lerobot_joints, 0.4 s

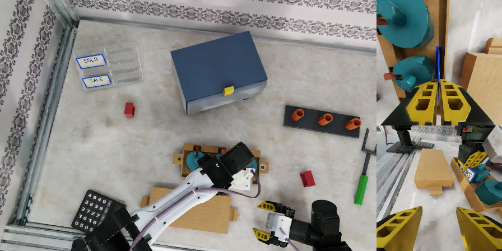R joints 15 66 10 3 -54 -52, 162 -125 51, 14 86 -48, 99 -12 8, 58. L joints -48 113 84 -53 3 41, 264 7 55, 6 -12 -99, -100 -4 -5, 1. Camera 188 83 946, 24 3 -97, 13 -99 0
{"right_j1.pos": 15.2, "right_j2.pos": 65.7, "right_j3.pos": 9.8, "right_j4.pos": 2.6, "right_j5.pos": -53.6, "right_j6.pos": -51.9, "right_grip.pos": 62, "left_j1.pos": -48.0, "left_j2.pos": 113.2, "left_j3.pos": 83.7, "left_j4.pos": -53.0, "left_j5.pos": 2.9, "left_j6.pos": 40.5, "left_grip.pos": 1}

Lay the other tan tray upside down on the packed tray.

{"right_j1.pos": 15.2, "right_j2.pos": 65.7, "right_j3.pos": 9.8, "right_j4.pos": 2.6, "right_j5.pos": -53.6, "right_j6.pos": -51.9, "right_grip.pos": 61, "left_j1.pos": -48.0, "left_j2.pos": 112.4, "left_j3.pos": 83.8, "left_j4.pos": -53.7, "left_j5.pos": 2.5, "left_j6.pos": 40.6, "left_grip.pos": 17}
